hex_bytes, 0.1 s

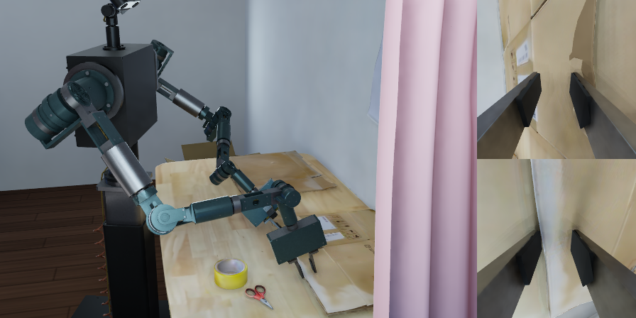R 201 784 1202, 32 95 6, 93 -32 20, 32. L 164 773 1454, 70 68 -22, -72 68 -14, 32. Camera 807, 0 34 94, 100 0 0

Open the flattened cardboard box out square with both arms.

7FA8087EE8008008009D87FB7F980480080080098B
